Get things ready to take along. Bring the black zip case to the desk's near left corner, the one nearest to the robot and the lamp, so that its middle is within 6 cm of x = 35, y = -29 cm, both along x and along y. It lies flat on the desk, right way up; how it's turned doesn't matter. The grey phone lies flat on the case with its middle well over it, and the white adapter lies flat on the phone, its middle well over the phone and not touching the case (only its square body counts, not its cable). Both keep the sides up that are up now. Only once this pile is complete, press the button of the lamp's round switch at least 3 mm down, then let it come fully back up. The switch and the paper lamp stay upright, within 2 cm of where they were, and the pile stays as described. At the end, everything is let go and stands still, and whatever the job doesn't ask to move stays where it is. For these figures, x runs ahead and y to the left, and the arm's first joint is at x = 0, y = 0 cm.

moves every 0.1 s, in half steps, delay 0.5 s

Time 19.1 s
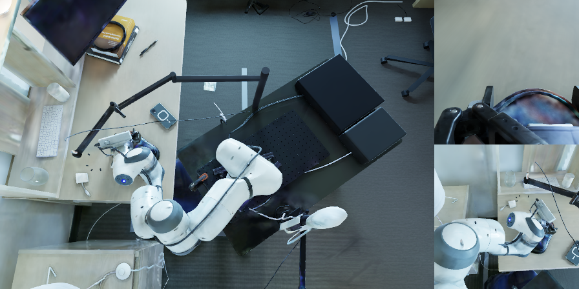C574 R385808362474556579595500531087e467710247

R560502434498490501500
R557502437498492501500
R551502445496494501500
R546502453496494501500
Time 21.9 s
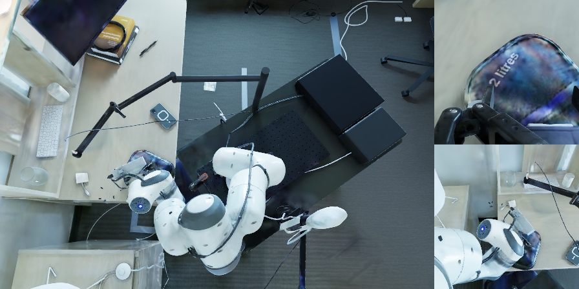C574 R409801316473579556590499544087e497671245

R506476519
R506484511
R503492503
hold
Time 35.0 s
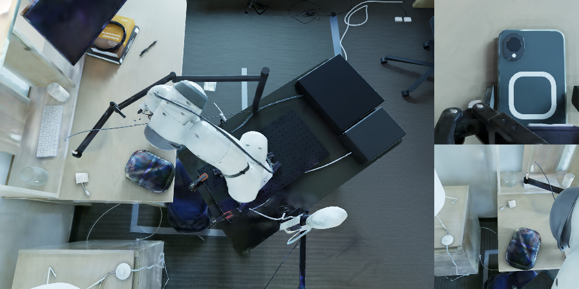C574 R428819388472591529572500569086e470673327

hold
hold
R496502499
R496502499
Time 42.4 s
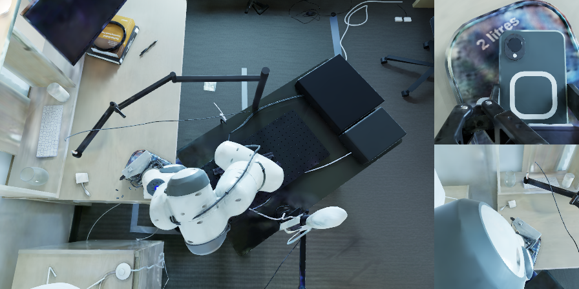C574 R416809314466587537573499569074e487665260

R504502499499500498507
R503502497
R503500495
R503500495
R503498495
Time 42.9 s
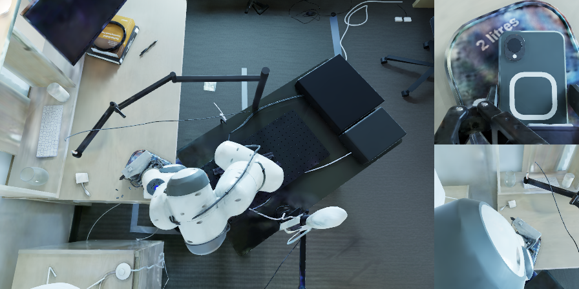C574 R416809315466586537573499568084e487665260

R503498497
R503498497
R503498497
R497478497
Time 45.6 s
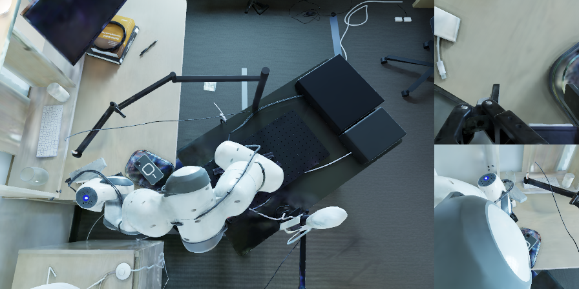C574 R377792298482594530588502548074e485666261

R422548492494510494500
R418552494492510494500
R409554492492510494500
R423550492492508496500
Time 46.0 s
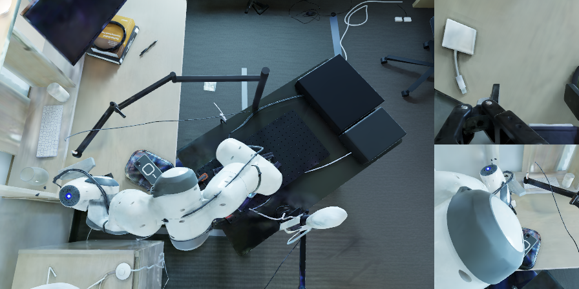C574 R366794298485595529591501542074e476673262

R427550490494508496500
R436550485494508496500
R439548480492506496500
R444546478492506496500
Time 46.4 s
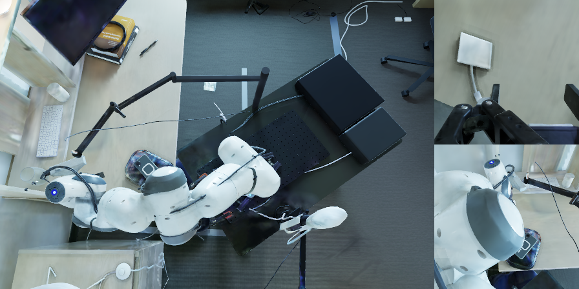C574 R356797301488595528593501537074e468681264

R453544480492504496500
R465538478494502496500
R473536475492502496500
R477536474492502496500
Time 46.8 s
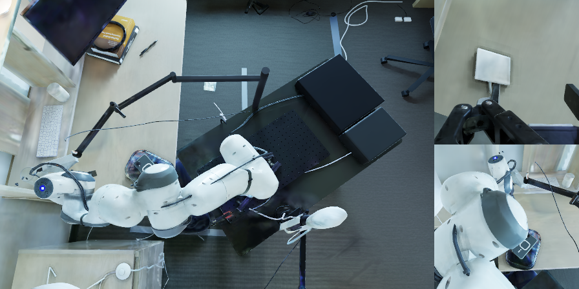C574 R346800303490596527595500533074e461690268

R479536473492502496500
R479536473492502496500
R479536473492502496500
R481536475492502496500
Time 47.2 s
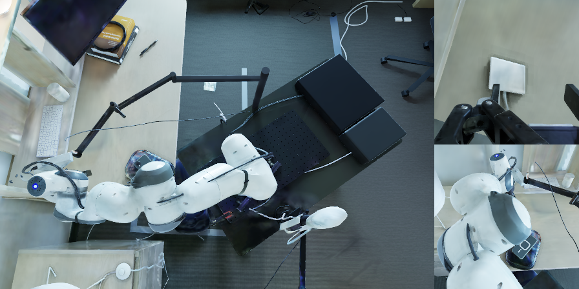C574 R340802304491596526595500530074e456696271

R487534473492500496500
R492532471492500496500
R496530470494500496500
R500530468495500497500
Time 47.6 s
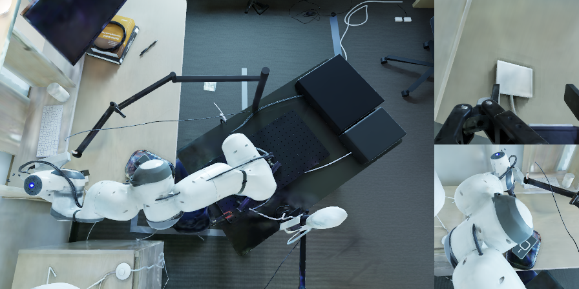C574 R337803305492596526596500529074e454700273

R500530468495498497500
R500526475
R501518485
R500508494
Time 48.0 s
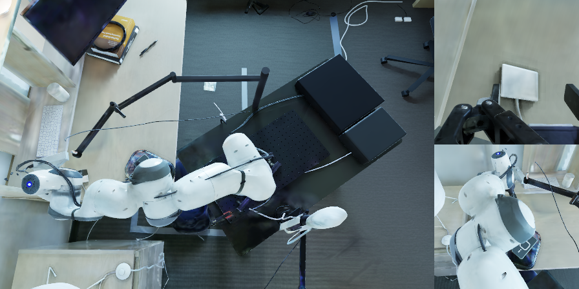C574 R335803305493596526596500528074e453702275

hold
R501494502
R501494502
R501494504
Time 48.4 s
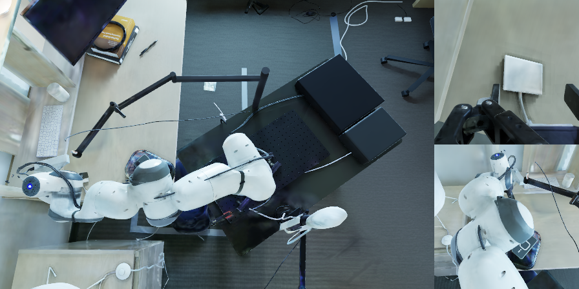C574 R335807302493597524596500529074e453704274

R503496503
R504496505
R503496503
R503496503
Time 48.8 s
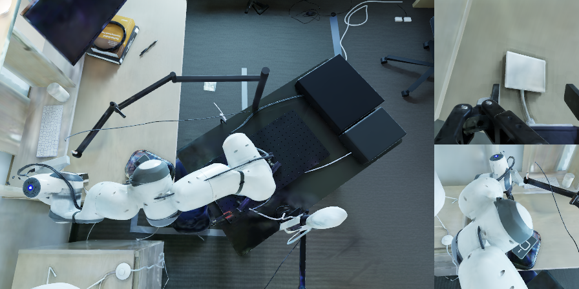C574 R335808301493597523596500529074e452706274

R504498501
R504498499
R504498499
R504498499
R504498499
R504498499
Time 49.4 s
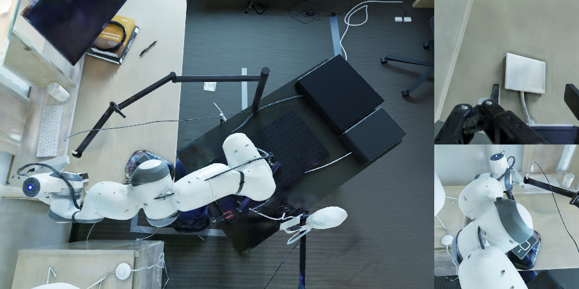C574 R335807302493597524596500529074e452705274

R504498499
R504498499
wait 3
R501502497
R501502496
hold
hold
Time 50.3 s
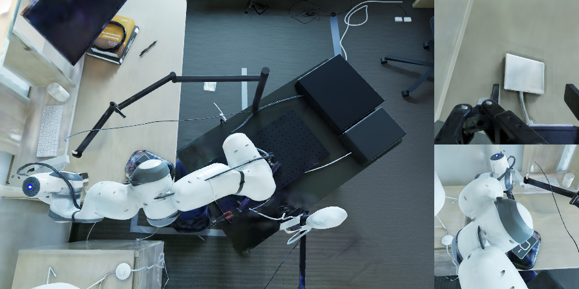C574 R335807302493597523596499529074e452705274

hold
hold
hold
R496514508
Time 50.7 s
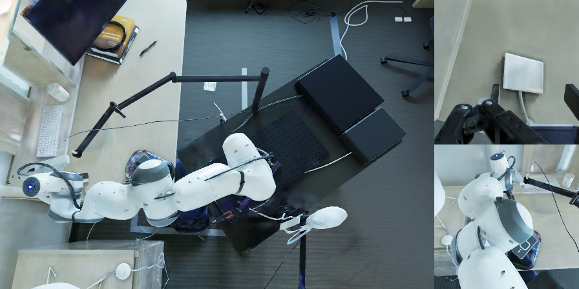C574 R335807302494597523596499529074e452705274

R494530515
R491542518
R485550520
R481550519
R477546514
R472542509
R468538506500498506500
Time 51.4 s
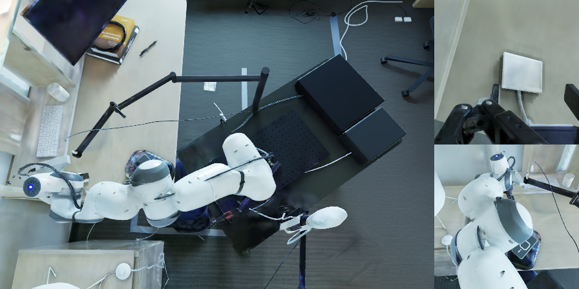C574 R336808302494597523596499529074e452705274

R468530504500498506500
R468530506500498506500
R468532506500498506500
R470534506500498506500
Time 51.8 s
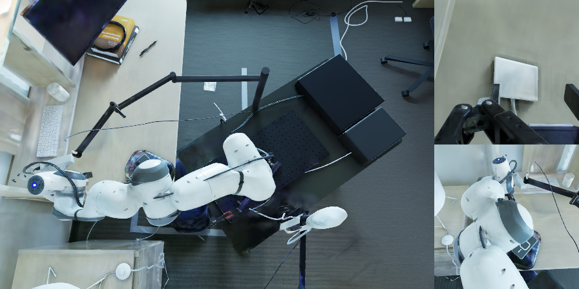C574 R338813304497597523596497528074e452707275

R470534506500498506500
R470528506501498508500
R470524504501498508500
R472520503501498508500
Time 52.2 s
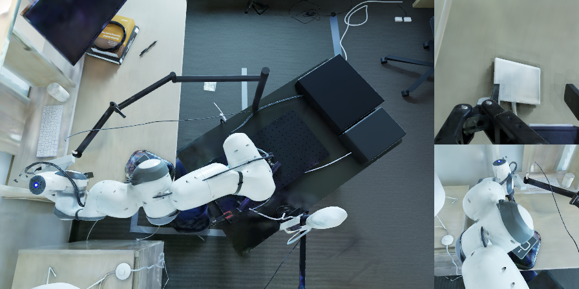C574 R338815304497597523596496528074e451709276

R473518502500498506500
R473518502500498506500
R474518504500498506500
R476518504
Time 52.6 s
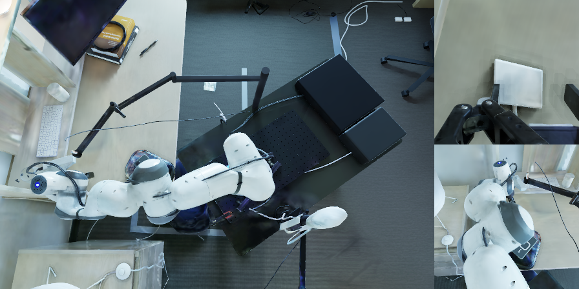C574 R337817304497597523596496528074e451711276

R482514504
R487506500
R493500498
hold
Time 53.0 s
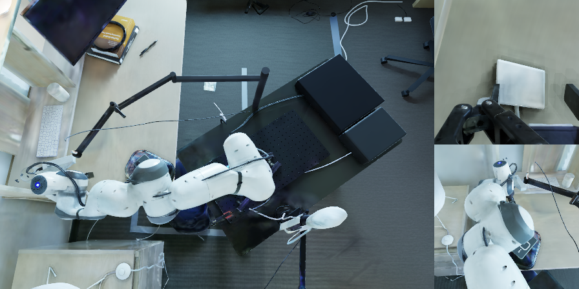C574 R336818304496597523596497528074e451711276

hold
R504498499
R504498499
R504498499
